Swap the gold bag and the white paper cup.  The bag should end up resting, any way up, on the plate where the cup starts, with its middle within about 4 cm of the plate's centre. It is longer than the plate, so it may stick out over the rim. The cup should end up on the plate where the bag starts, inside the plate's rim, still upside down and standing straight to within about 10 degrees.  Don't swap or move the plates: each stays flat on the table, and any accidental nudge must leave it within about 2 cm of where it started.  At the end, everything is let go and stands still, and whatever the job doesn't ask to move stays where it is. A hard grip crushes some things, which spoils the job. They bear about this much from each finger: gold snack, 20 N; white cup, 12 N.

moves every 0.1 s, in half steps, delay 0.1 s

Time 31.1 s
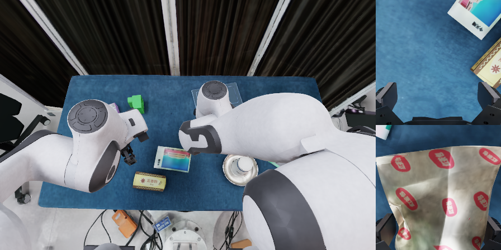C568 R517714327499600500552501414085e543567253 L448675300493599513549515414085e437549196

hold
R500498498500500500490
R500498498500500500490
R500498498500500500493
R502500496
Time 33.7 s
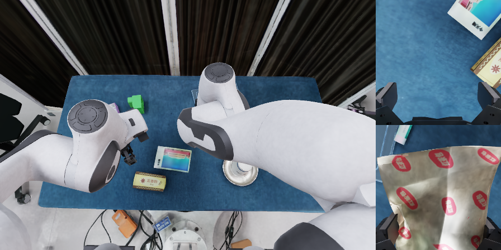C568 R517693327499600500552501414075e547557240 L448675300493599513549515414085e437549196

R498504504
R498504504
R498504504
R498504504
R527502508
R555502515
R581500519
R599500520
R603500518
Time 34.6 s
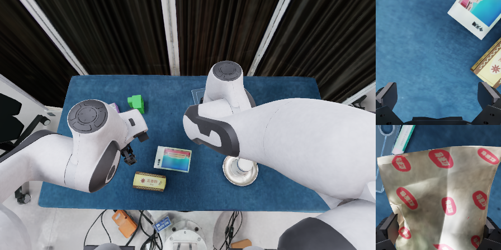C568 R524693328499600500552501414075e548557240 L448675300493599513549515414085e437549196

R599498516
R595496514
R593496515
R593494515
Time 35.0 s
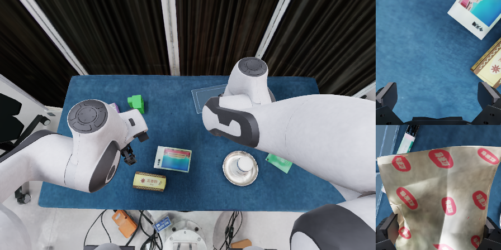C568 R539694331499600500552501414075e552557241 L448675300493599513549515414085e437549196

R593494517
R593492519
R593492523
R594492525
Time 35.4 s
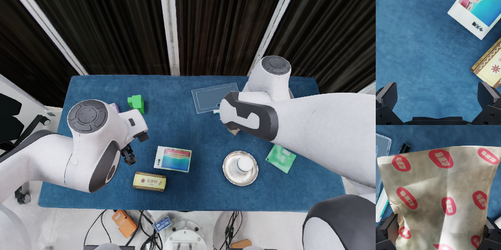C568 R553693333499600500552501414075e556557241 L448675300493599513549515414085e437549196

R594494527
R594496527
R594498529
R594500529
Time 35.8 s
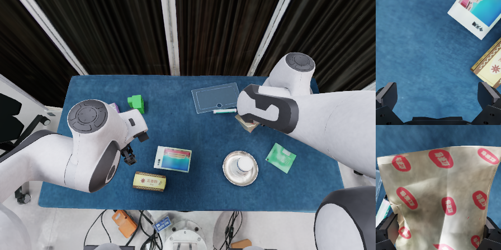C568 R567692335499600501552502414075e559558242 L448675300493599513549515414085e437549196

R596500530
R596500530
R596500530
R596502530
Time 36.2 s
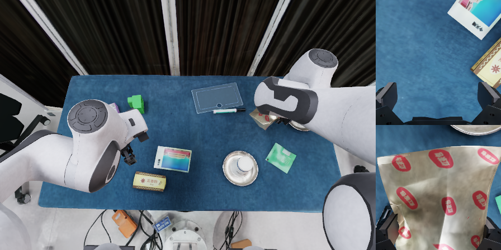C568 R582692337499600501552502414075e563559244 L448675300493599513549515414085e437549196

R596502530
R598502530
R598502530
R598500532
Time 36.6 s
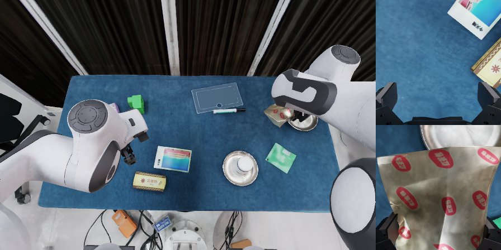C568 R596691340499600501552502414075e567561246 L448675300493599513549515414085e437549196

R598500532
R600502532
R600504532
R598518530
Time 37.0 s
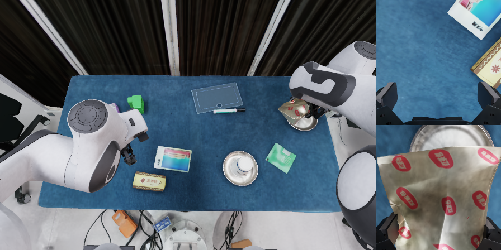C568 R610691343499600502552502414075e572564250 L448675300493599513549515414085e437549196

R594532531
R574558528
R556574525
R533566520
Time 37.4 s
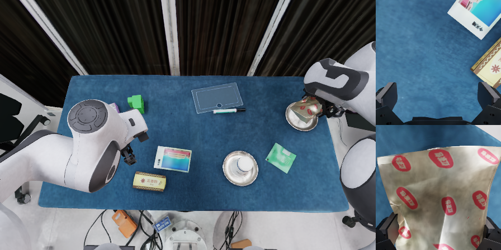C568 R622695345498600501551502414075e577569254 L448675300493599513549515414085e437549196

R519562521
R513552521
R511544521
R511538519
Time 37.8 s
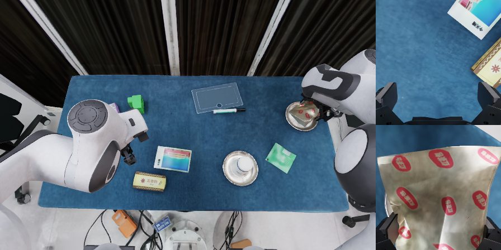C568 R624704345497600499551500414075e579574259 L448675300493599513549515414085e437549196

R509532519
R509528519
R509526519
R509524517
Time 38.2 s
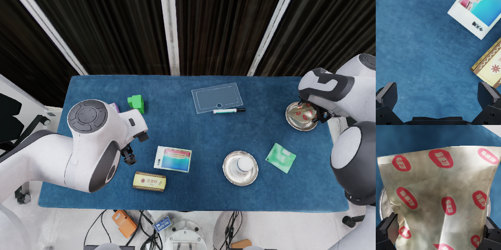C568 R624708345498600499552500414075e580577261 L448675300493599513549515414085e437549196

R509524517
R509522517
R509516517
R509512517
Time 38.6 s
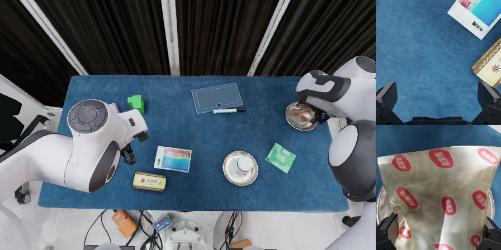C568 R624711345498600499552500414075e580578262 L448675300493599513549515414085e437549196

R509506516
R509504516
R509504516
R509504516
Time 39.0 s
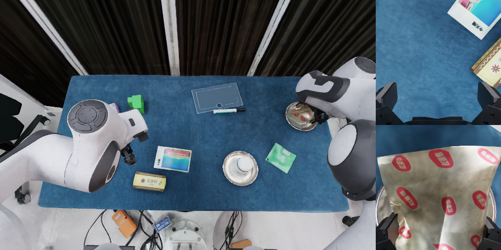C568 R624712346498600499552500414075e581579262 L448675300493599513549515414085e437549196

R509504514
R507504510
R502504504
hold
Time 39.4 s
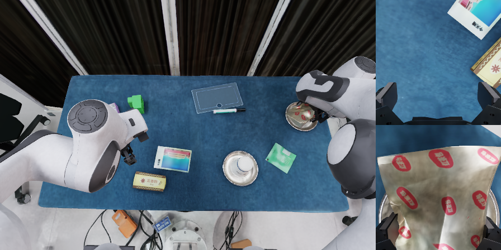C568 R625712347499600500552501414075e581580263 L448675300493599513549515414085e437549196

hold
hold
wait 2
R500496498500500500510
R500496498500500500510
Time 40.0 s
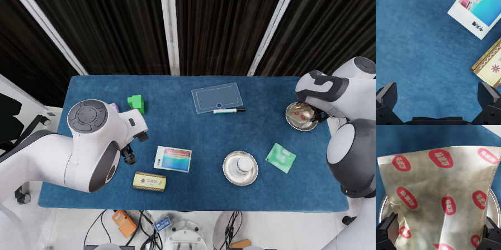C568 R625713347499600500552501414076e581580263 L448675300493599513549515414085e437549196

R502478496500500500507
R504462494
R503436490
R503416486
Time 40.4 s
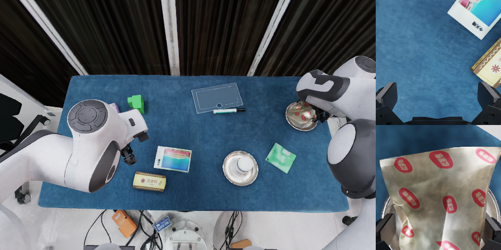C568 R626711348499600502552502414085e581579262 L448675300493599513549515414085e437549196

R499402480
R497398476
R494398472494500500500
R494402470494500500500
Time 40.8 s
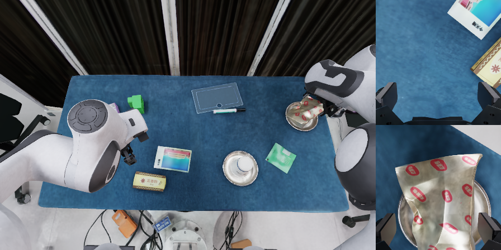C568 R627698350499600504551504414084e580574258 L448675300493599513549515414085e437549196

R492408472492500500500
R490414475492500498500
R493440476492500498500
R495464476492500498500
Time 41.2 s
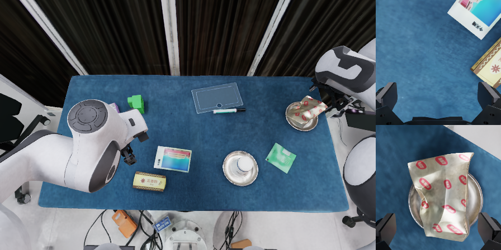C568 R626685350498600504552505415084e578569253 L448675300493599513549515414085e437549196

R495486478492500498500
R497498478492500496500
R497500478492500496500
R497500478492500496500
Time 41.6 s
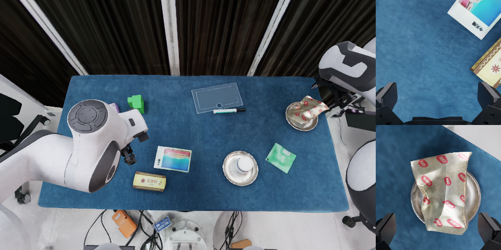C568 R626682350498600504552505415084e577567252 L448675300493599513549515414085e437549196

R497500480494502498500
R497498486496504498500
R497496490
R498496492
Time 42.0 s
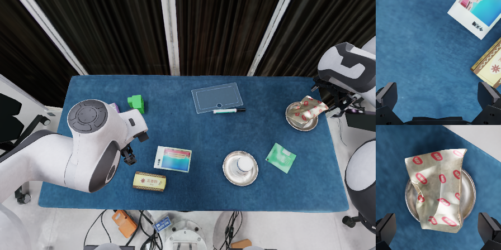C568 R626683348498600501552502415084e577567252 L448675300493599513549515414085e437549196

R498494496
R498496496
hold
hold
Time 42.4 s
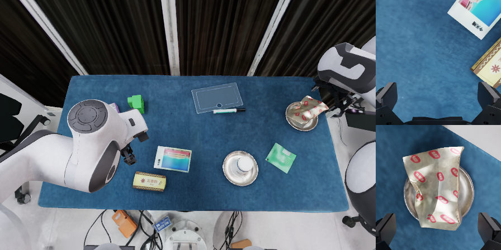C568 R626682347499600501551501414084e576567251 L448675300493599513549515414085e437549196

hold
hold
hold
R502502504
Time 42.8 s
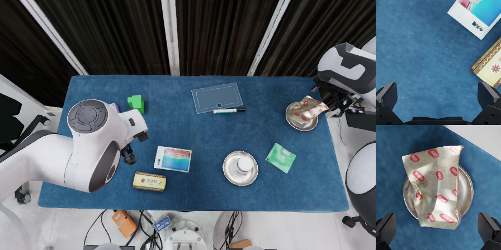C568 R625682347499600501551501414084e576566251 L448675300493599513549515414085e437549196

R502502504
R502502504
R502502504
R502502504
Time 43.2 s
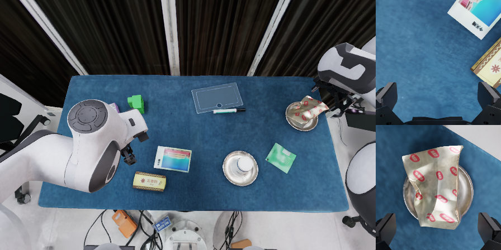C568 R625682347499600501551501414084e576566251 L448675300493599513549515414085e437549196

R502502504
R502502504
R502502504
R502502504
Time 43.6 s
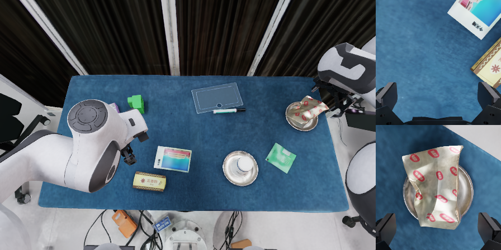C568 R625682347499600501551501414084e576566251 L448675300493599513549515414085e437549196

R502502504
R502502504
R502502504
R502502504
R502502504
done
